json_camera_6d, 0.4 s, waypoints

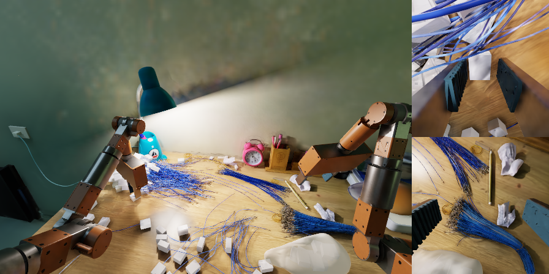R 348 135 635, -8 65 76, 98 -8 17, 88. L -273 211 756, 0 88 47, 72 32 -61, 31. Base. Camera 574, 0 -88 -47
{"right": {"position": [0.348, 0.135, 0.635], "rotation": [-0.172, -0.759, 0.627, 0.982, -0.083, 0.169], "gripper": 0.088}, "left": {"position": [-0.273, 0.211, 0.756], "rotation": [0.689, -0.343, 0.639, 0.725, 0.321, -0.609], "gripper": 0.031}, "base": [0.000, 0.000, 0.000]}

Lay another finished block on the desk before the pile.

{"right": {"position": [0.348, 0.134, 0.635], "rotation": [-0.172, -0.760, 0.627, 0.982, -0.083, 0.168], "gripper": 0.088}, "left": {"position": [-0.273, 0.225, 0.763], "rotation": [0.688, -0.343, 0.640, 0.726, 0.319, -0.610], "gripper": 0.032}, "base": [0.000, 0.000, -0.001]}
